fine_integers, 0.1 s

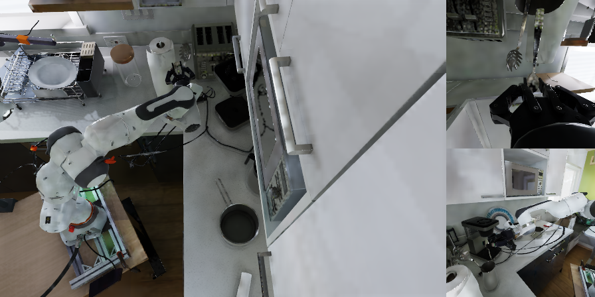R 682 297 310, 28 96 5, -96 28 -2, 33. Camera 358 -620 1315, 25 39 -89, 85 -52 1
68178,29698,31030,-9696,12776,10032,3320

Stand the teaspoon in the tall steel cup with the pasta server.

68640,30365,31200,-9475,12691,10069,2
